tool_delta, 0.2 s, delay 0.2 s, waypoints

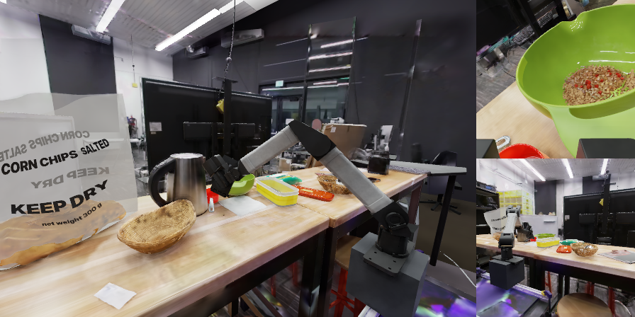R -78 282 762, -9 32 94, 91 41 -6, 18. Camera 327, 0 17 99, 100 -3 0

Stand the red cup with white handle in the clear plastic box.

R497502499499499500502
